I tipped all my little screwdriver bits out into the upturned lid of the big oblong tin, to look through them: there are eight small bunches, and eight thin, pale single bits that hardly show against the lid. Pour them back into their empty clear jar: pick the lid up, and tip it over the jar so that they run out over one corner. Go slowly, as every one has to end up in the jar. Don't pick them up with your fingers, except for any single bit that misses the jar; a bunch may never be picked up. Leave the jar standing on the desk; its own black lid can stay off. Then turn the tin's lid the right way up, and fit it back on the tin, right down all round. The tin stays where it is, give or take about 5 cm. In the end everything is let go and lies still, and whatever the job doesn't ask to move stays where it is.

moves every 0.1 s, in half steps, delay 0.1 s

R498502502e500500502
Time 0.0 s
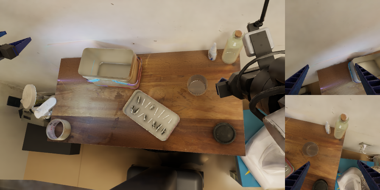C570 R537626297491582556598497521104e568586205 L380599330526559577594501467103e346600235

R489506504e499504506
R476512508500496502500e498506510
R464518510501494504500e496510513
R455524512501494504500e493514519
R443528512499492504500e491516527
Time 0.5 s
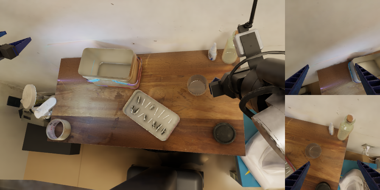C570 R532629298489582556597498523104e567587207 L380599330526559577594501467103e346600235

R431530514501490504500e490516533
R421534513501488504500e490516533
R411536509501484504500e488518536
R404534506503482505500e485518540
R399534499503482505500e485516540
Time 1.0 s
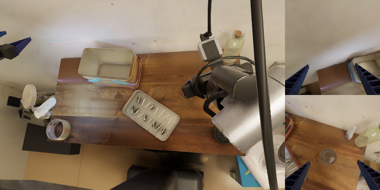C570 R513637302480580556595501532104e564591215 L380599330526559577594501467103e346600235

R394534492501480504500e484514544
R391532487504478503500e482512546
R392530479504476503500e482510546
R392530469504474503500e480508543
R397528464504474503500e481508541
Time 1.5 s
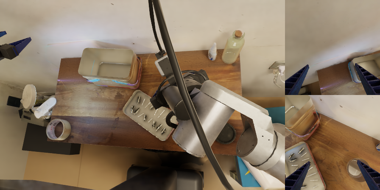C570 R487646299468578554587502549104e560595226 L380599330526559577594501467103e346600235

R402526455504472503500e481504539
R411524450504474503500e483502540
R418524445502474502500e481500537
R427524443502474500500e482500535
R439522445504476501500e484498532
